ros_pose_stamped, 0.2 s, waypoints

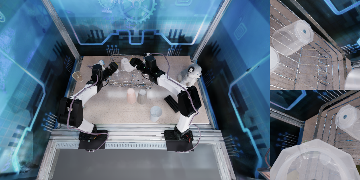R 458 12 256, 70 63 -32, 16 -59 -79, 72. L 447 173 214, 85 -41 -34, 1 -62 79, 93. Camera -170 1 957, 50 1 -87, 1 -100 0
right_pose: {position: {x: 0.4585, y: 0.0119, z: 0.2556}, orientation: {x: -0.807, y: 0.105, z: -0.378, w: 0.441}}
right_gripper: {position: 0.0719}
left_pose: {position: {x: 0.4470, y: 0.1735, z: 0.2141}, orientation: {x: 0.788, y: 0.216, z: 0.434, w: 0.379}}
left_gripper: {position: 0.0928}

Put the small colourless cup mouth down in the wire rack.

right_pose: {position: {x: 0.4675, y: 0.0283, z: 0.2209}, orientation: {x: -0.877, y: -0.033, z: -0.373, w: 0.302}}
right_gripper: {position: 0.0618}
left_pose: {position: {x: 0.4592, y: 0.2295, z: 0.1755}, orientation: {x: 0.865, y: 0.150, z: 0.434, w: 0.203}}
left_gripper: {position: 0.0930}
